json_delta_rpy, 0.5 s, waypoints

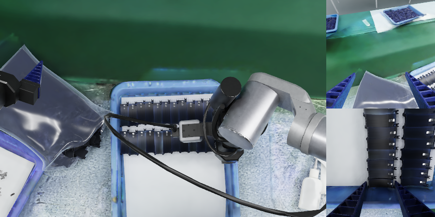R 357 -88 21, -2 17 -99, 100 9 0, 59. L 445 309 265, 80 -24 -55, -28 -96 1, 103. Camera 134 24 1156, 25 1 -97, 5 -100 0

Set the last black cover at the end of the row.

{"right": {"position": {"x": -33.8, "y": -1.8, "z": 51.4}, "rotation": {"roll": 0.1, "pitch": -0.2, "yaw": -0.1}, "grip": 0.54}}
